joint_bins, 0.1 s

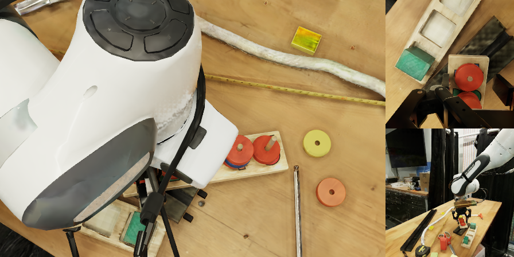R joints 16 11 -17 -126 5 130 33, 517 -6 48, -12 1 -99, 61 79 -7, 54. Camera 461 -134 677, 20 17 -96, 64 -76 0

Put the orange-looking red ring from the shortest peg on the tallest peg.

129 127 127 126 124 130 135 172
